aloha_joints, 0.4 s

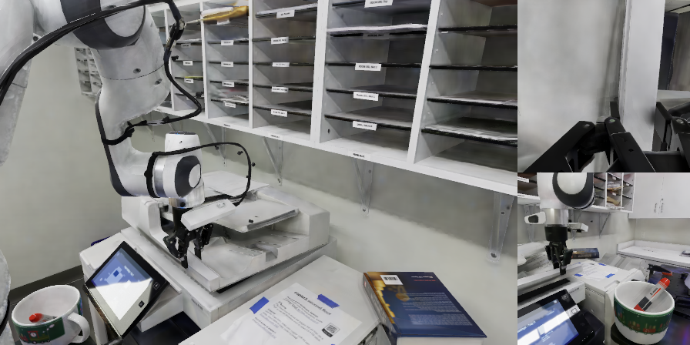R joints 5 23 16 -133 -15 155 -54, 475 202 84, 0 1 -100, -100 7 0, 38. Camera 7 -466 595, 70 64 -32, 67 -74 -1
[0.084, 0.400, 0.280, -2.327, -0.267, 2.710, -0.936, 0.43]

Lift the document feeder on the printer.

[0.142, 0.528, 0.209, -2.307, -0.335, 2.815, -0.872, 0.75]
